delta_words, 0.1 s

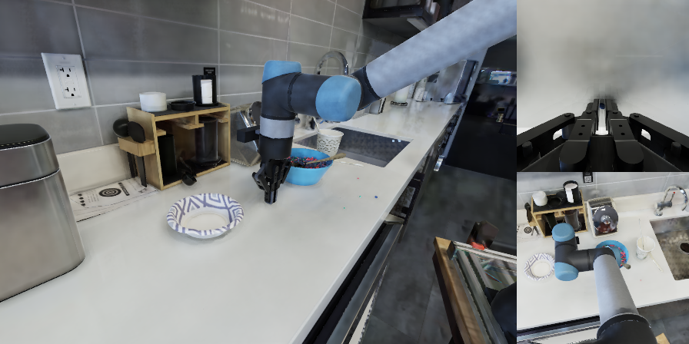R 47 302 540, 0 100 0, 64 0 77, 7. Camera 476, 2 41 91, 100 -5 0

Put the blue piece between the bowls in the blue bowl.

R left 1 up 3 tipaway 0 close 7
